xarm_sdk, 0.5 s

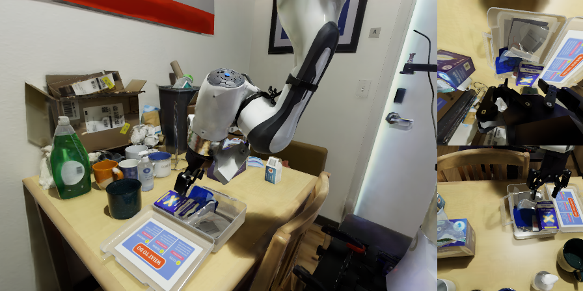R 541 110 130, 42 -11 -90, -21 95 -22, 83. Camera 127 490 451, 61 -73 -32, -76 -65 5
arm.set_servo_cartesian([541.5, 110.1, 130.2, -166.5, 21.9, -162.5])
arm.set_gripper_position(788)

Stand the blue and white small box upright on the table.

arm.set_servo_cartesian([560.1, 132.3, 117.0, -169.1, 26.8, -167.9])
arm.set_gripper_position(787)
